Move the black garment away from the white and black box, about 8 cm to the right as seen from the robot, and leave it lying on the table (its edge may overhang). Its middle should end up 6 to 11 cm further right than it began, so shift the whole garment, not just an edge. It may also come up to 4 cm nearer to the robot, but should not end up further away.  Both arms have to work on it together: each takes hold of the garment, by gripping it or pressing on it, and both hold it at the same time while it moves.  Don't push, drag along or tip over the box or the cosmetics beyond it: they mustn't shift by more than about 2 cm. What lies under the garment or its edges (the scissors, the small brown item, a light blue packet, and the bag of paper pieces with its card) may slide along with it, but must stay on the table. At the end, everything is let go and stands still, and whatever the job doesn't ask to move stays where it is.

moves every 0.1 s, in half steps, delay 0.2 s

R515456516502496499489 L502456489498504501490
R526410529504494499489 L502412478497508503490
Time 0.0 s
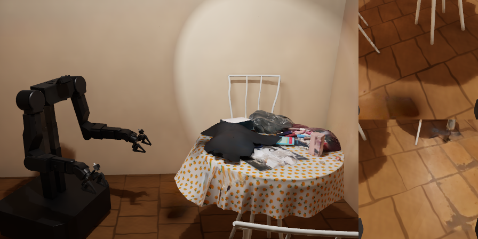C520 R393750650575553460462484409099e281727687 L445746779584549479469512406099e335727824

R544362537503490490483 L513366467493510494484
R553348538503490486490 L524348467494510489490
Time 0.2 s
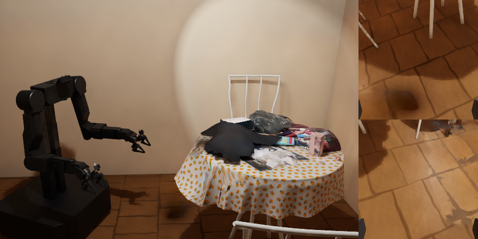C520 R392749651572557461463484408091e282727687 L443746778581554478467511406092e336727824

R547356540504490488483 L517358472495510493484
R543368546505490492489 L513366472495510493489
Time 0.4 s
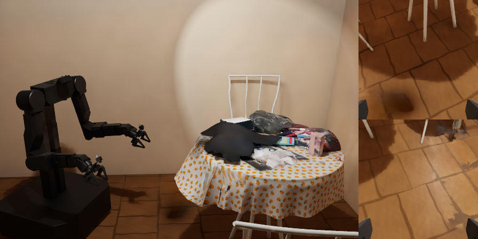C520 R396736654574557464466485407080e285726686 L444734774580554475465509407081e339726823

R543366546505490490483 L510366470495510493483
R543364546505490490490 L508368469495510493490
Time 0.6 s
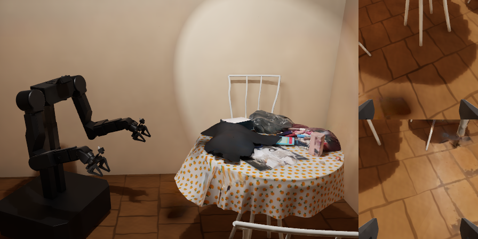C520 R400725657575557467469487406069e291725684 L445723772579555472462507408070e344725822

R540368545505490490483 L510366470497510493484
R541368546505488490489 L508370471496512495490
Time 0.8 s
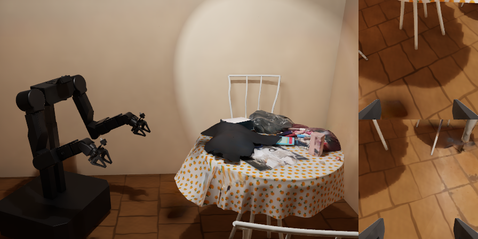C520 R403714661577557470471489405058e298724683 L446712769577555469459506409059e350723820

R539370545505488492483 L508368471495512493484
R540370545505490492490 L508370476497510493489
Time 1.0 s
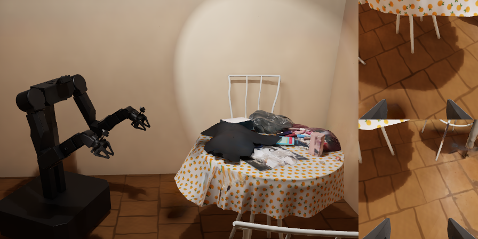C520 R407702665578557474474491404047e306722682 L447701765576556466456504410048e357721817

R539370545505490492484 L506374472496510495483
R537374548505488492489 L506374472496510495490
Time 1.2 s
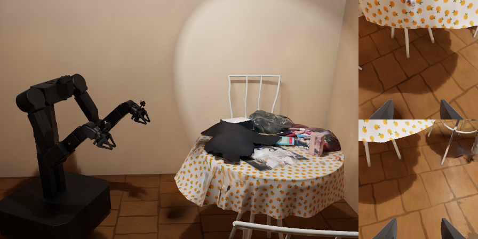C520 R411691669579557477477493403036e315718682 L448690763574555462453503412037e364717814

R536374544505490492483 L506374470497510497484e586428491
R538378543506490493489e561368361 L503378469497510497490e594406529
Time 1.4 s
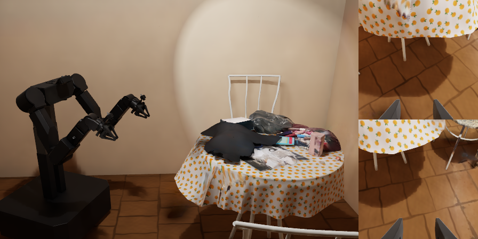C520 R414679673580556481480494402025e325713681 L448679760573556460450503413025e372712812

R537380542503488497483 L508384476500510496484
R527390503482496503489 L511390485503508497490
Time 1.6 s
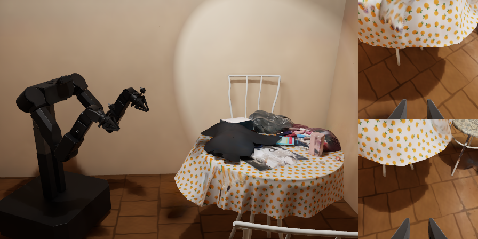C520 R418667680583554489485503401014e333704675 L448666756571554455446499416014e381704811

R519432506494498500500 L511438494506502498500e556402558
R512484525498494501500e516466492 L506480500506500498500e521458526
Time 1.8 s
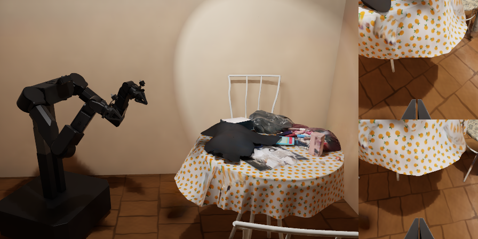C520 R421655682584554490487501401000e338687659 L448654753569553451443498418001e390693817

R502520510502498506500 L501514502
R499514503 L501516504
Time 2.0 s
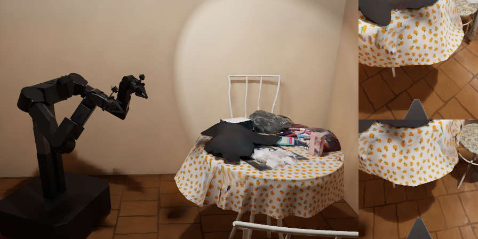C520 R423647682585552489488499401000e340677653 L449646752570552450442500418000e396683821

R499508498 L501516504
R500508500 L501516504
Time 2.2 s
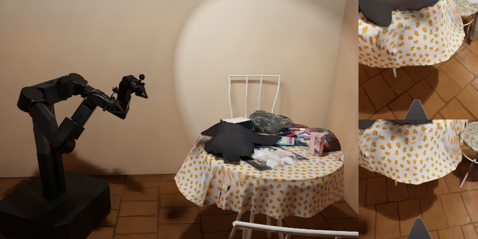C520 R423648684585552490489499401000e340677653 L449646752570551451443500418000e396683822

R500506500 L501512504
R500506500 L501506502
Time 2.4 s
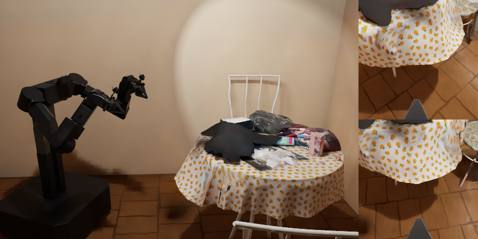C520 R423648684584553490488499401000e340677653 L449647752570552451442500418000e396683822

R500506500
R500504500
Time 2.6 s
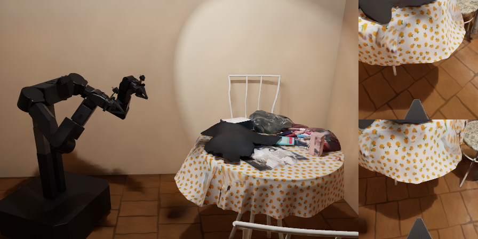C520 R423648684584553490488500401000e340677653 L449648752569553451442500418000e396683822

hold
hold
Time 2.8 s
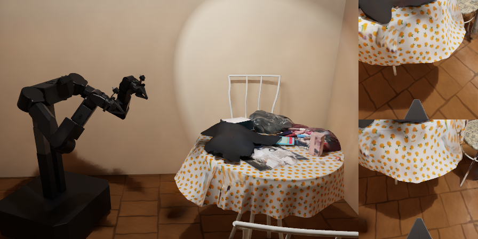C520 R423649684584553490488500401000e340677653 L449648752569553451442500418000e396683822

hold
B505501500
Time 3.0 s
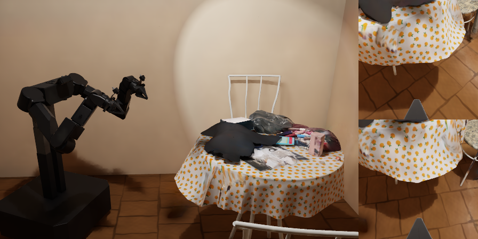C520 R423649684584553490488500401000e340677653 L449648752569553451442500418000e396683822

B510502500
B515503500
B519504500
B520504500
B521505500
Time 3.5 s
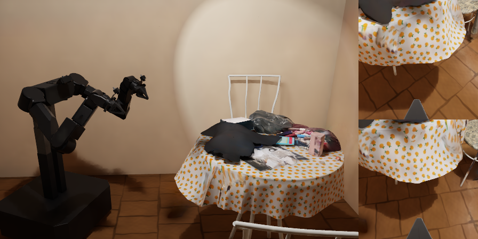C520 R425649683584553490488500401000e342677653 L451648752569553451442500418000e397683822

B520505500
B520505500
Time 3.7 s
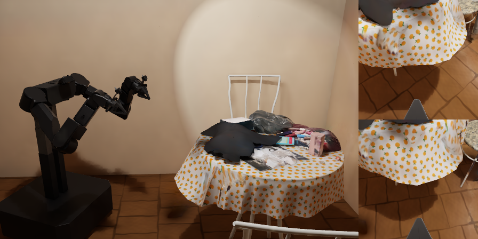C520 R427649683584553490488500401000e344677653 L453648751569553451442500418000e400683821

B520505500
B520505500
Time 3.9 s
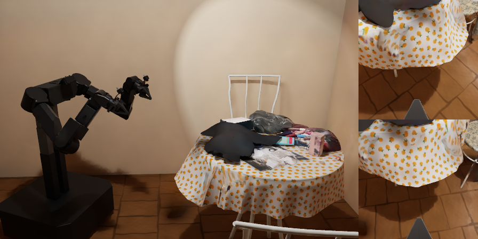C520 R430649683584553490488500401000e347677652 L456648751569553451442500418000e402683821

B521504500
B521504500
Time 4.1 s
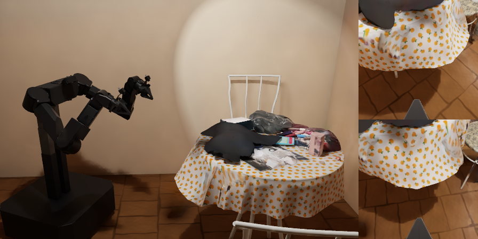C520 R432649682584553490488500401000e349677652 L458648751569553451442500418000e405683821

B521505500
B521505500
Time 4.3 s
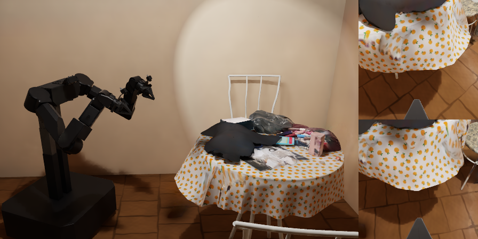C520 R435649682584553490488500401000e352677651 L461648750569553451442500418000e407683820

B520505500
B520505500
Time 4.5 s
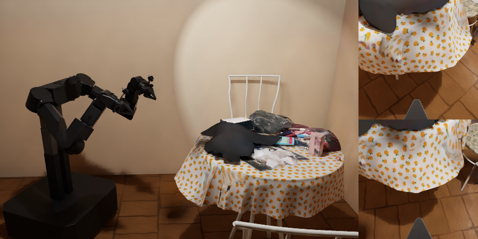C520 R437649681584553490488500401000e354677651 L463648750569553451442500418000e410683820

B520505500
B520505500
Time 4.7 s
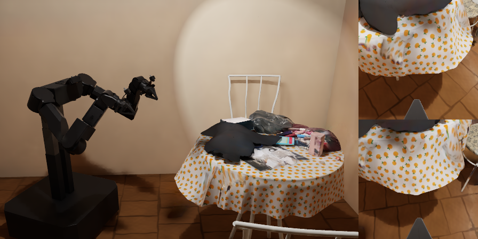C520 R440649681584553490488500401000e357677651 L466648749569553451442500418000e412683819

B520505500
B520505500
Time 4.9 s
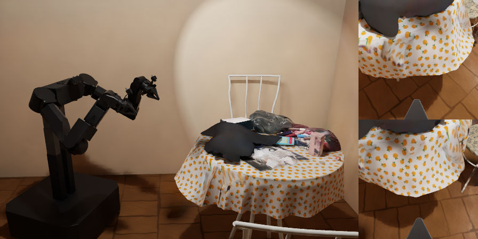C520 R442649681584553490488500401000e359677650 L468648749569553451442500418000e415683819

B520505500
B521505500
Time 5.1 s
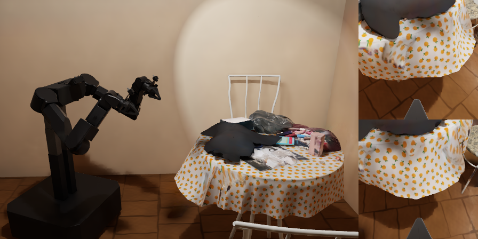C520 R445649680584553490488500401000e362677650 L470648749569553451442500418000e417683819

B521504500
B521504500
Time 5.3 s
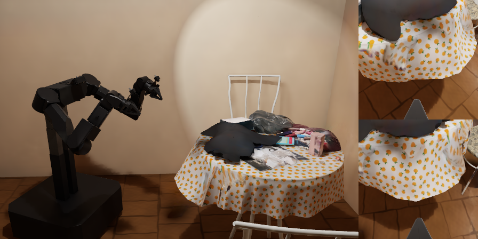C520 R447649680584554490488500401000e364677650 L473648748569553451442500418000e420683818

B521504500
B520505500
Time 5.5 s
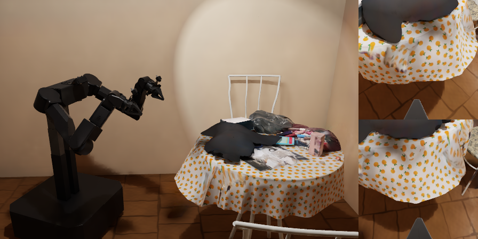C520 R450649680584554490488500401000e366677649 L475648748569553451442500418000e422683818

B520505500
B520505500
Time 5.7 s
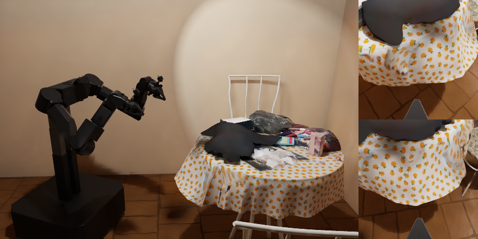C520 R452649679584554490488500401000e369677649 L478648747569553451442500418000e425683817

B520505500
B520505500
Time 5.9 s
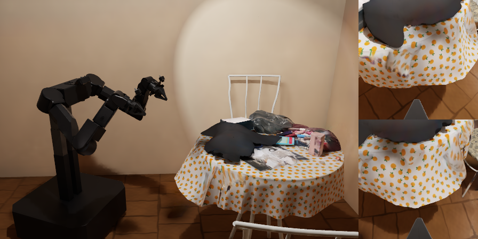C520 R455649679584554490488500401000e371677648 L480648747569553451442500418000e427683817

B520505500
B521505500
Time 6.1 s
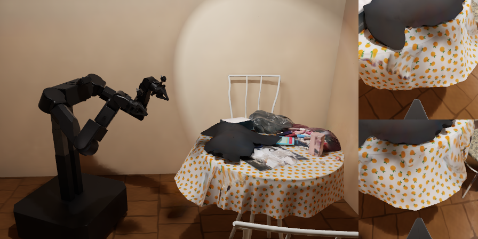C520 R457649678584554490488500401000e374677648 L483648747569553451442500418000e429683817

B521505500
B521505500
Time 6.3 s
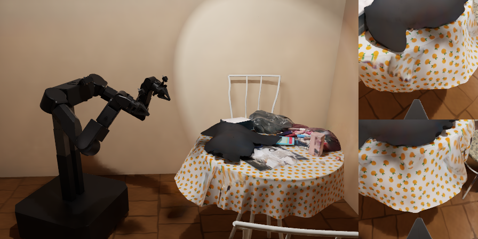C520 R459649678584554490488500401000e376677648 L485648746569553451442500418000e432683816

B521505500
B520505500
